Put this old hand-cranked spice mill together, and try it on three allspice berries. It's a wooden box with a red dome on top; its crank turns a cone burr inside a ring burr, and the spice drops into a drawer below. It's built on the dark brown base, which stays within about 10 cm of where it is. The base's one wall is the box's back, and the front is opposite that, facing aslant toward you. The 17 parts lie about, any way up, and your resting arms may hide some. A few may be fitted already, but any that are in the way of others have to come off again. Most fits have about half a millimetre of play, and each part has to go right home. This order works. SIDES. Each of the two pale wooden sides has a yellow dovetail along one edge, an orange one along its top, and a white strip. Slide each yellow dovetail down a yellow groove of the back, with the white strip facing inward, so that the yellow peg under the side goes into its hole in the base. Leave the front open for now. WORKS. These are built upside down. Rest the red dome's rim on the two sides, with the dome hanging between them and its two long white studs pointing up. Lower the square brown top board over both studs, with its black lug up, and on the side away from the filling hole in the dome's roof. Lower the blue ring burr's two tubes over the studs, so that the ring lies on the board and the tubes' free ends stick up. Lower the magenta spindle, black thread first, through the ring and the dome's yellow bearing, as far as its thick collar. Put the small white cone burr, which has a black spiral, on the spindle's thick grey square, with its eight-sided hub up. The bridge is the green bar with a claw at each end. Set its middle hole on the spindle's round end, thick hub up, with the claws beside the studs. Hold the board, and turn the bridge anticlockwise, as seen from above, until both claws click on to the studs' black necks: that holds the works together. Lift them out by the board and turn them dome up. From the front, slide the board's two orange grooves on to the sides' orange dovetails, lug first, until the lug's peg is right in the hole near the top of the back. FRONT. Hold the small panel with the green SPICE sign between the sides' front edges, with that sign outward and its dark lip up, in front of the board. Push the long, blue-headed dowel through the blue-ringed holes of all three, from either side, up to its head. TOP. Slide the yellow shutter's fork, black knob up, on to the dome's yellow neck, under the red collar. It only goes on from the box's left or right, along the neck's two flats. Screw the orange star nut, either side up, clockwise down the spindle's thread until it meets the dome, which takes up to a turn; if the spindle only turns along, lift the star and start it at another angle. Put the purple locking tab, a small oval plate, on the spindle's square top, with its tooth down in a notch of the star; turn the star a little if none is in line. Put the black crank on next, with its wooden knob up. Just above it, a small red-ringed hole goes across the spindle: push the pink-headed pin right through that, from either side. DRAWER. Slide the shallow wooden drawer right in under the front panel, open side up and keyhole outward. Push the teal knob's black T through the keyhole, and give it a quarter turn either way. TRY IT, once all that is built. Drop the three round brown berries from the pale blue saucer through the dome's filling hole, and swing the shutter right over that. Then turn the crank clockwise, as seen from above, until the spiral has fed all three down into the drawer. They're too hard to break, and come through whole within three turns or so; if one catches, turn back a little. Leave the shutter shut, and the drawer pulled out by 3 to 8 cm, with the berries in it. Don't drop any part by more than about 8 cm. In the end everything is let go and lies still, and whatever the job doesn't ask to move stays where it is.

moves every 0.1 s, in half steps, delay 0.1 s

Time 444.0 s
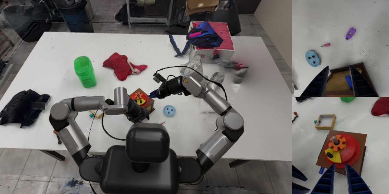C556 R508709394428568517544525586020e597671331 L503730361540591506412540473040e411665343

R507498505498502508500 L509518491505516513500
R508498507498504508500 L513524486507520517500
R506498506497504504500 L508514494506512511500e525510518
R506498503497502504500 L505514493503512510500e525514516
